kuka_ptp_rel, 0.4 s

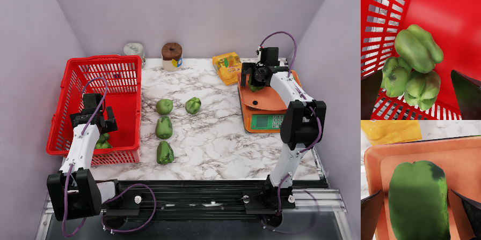R joints 1 113 92 -29 2 2, 504 -300 132, 64 -3 -77, -3 -100 0, 100. L joints 8 69 48 -37 -19 -7, 258 396 124, 44 39 -81, 40 -89 -22, 103. Camera -159 45 959, 49 0 -87, 0 -100 0

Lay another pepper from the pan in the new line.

R: PTP_REL {A1 0.03, A2 0.22, A3 0.47, A4 -0.55, A5 -0.01, A6 -0.22}
R: GRIP(46.9)
L: GRIP(103.6)
